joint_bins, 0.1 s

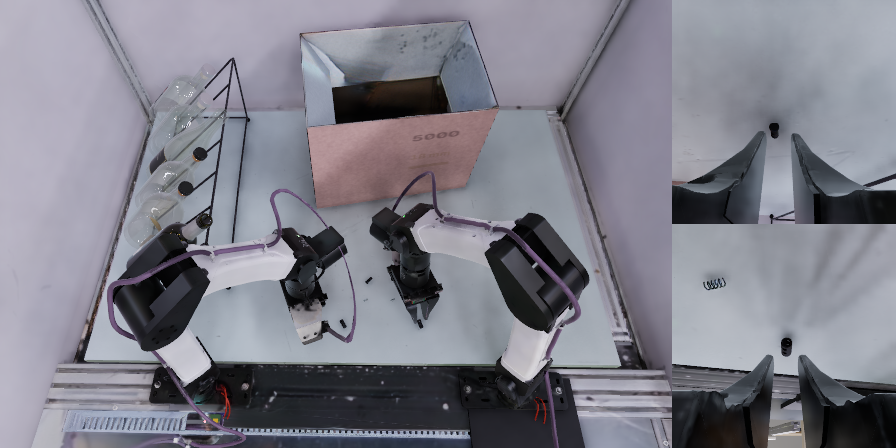R joints 42 103 61 -59 -5 24, 148 -133 27, -19 -6 -98, 30 -95 0, 19. L joints -49 94 52 -47 -6 109, 218 126 25, 9 5 -99, -37 93 1, 19. Camera -183 9 954, 51 3 -86, 2 -100 -3

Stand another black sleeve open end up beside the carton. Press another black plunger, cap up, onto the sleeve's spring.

128 129 127 130 128 128 58 128 129 127 130 128 128 58
